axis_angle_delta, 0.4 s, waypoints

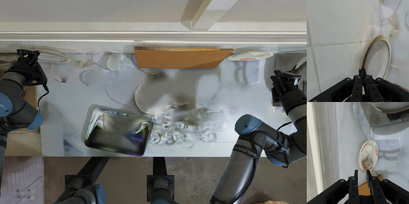R 648 -674 301, 68 0 -73, -73 0 -68, 24. L 747 315 206, 66 2 -75, -75 3 -66, 3. Camera 612 -198 1007, -10 0 -100, 0 -100 0

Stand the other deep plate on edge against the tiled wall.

right rotation: 0.48 0.85 -0.23 0.1; gripper: 2.4
left position: 0.3 0.0 -0.3; rotation: -0.53 -0.81 0.26 1.9; gripper: 0.0
